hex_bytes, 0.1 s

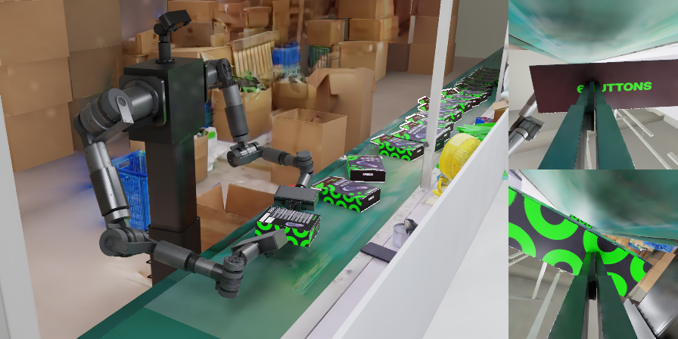R 60 788 1547, 39 17 91, -86 43 28, 0. L 122 798 1721, -30 16 -94, 95 0 -31, 0. Camera 888, 0 34 94, 100 0 0

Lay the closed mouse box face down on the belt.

82A82E7CF7FE862809FFF8307E683A7FF84B7FCFFF
